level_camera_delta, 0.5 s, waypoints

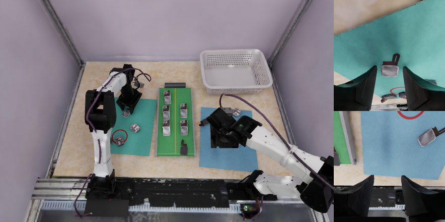R 203 833 325, 1 93 38, 100 -1 -1, 54. L -235 938 566, 0 100 0, 90 0 -44, 48. Camera 954, -3 86 51, 100 3 0

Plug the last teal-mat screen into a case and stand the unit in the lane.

R500500500500500501501 L498499500500500500470
